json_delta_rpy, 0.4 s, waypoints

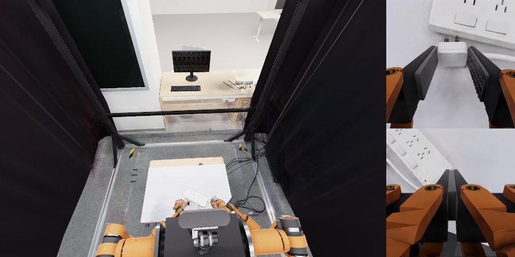R 330 -132 151, 45 16 -88, 32 -95 -1, 0. L 364 93 51, 36 -15 -92, -31 -95 3, 34. Camera -52 39 1511, 65 -3 -76, -5 -100 0

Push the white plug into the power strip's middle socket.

{"right": {"position": {"x": 1.0, "y": -4.3, "z": -1.2}, "rotation": {"roll": -0.1, "pitch": 0.0, "yaw": 0.0}}, "left": {"position": {"x": 8.1, "y": -17.8, "z": 39.3}, "rotation": {"roll": -4.4, "pitch": 12.6, "yaw": 16.8}, "grip": 0.00}}
